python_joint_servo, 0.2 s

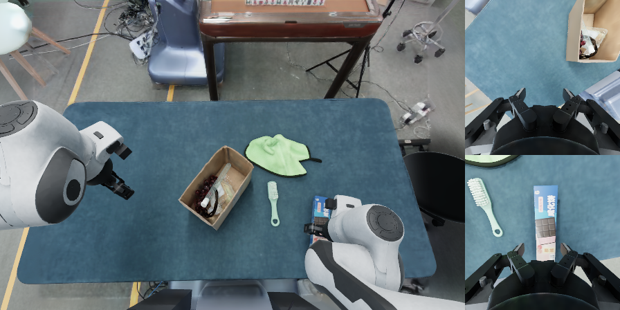R joints 3 -12 -14 -172 -8 160 -39, 308 -301 78, 0 0 -100, -18 -98 0, 82. L joints 9 -22 -3 -145 -1 123 -2, 409 297 270, 0 0 -100, -59 -81 0, 85. Camera 251 -8 869, 38 1 -92, 3 -100 0
right.servo_j([0.044, -0.203, -0.250, -2.996, -0.139, 2.791, -0.677])
right.gripper.move(0.082)
left.servo_j([0.161, -0.385, -0.048, -2.535, -0.019, 2.146, -0.027])
left.gripper.move(0.085)

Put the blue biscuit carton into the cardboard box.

right.servo_j([0.040, -0.182, -0.271, -2.998, -0.142, 2.814, -0.716])
